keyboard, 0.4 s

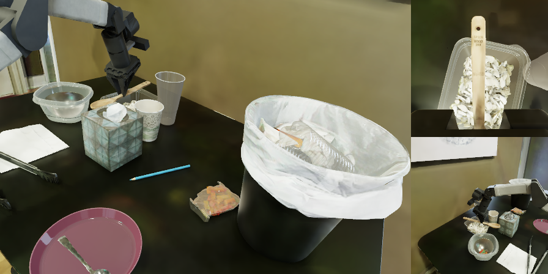R -225 367 788, 14 91 38, 93 1 -36, 14. Camera 474, 8 53 84, 99 -15 0

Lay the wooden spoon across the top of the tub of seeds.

> f18 w1 x14
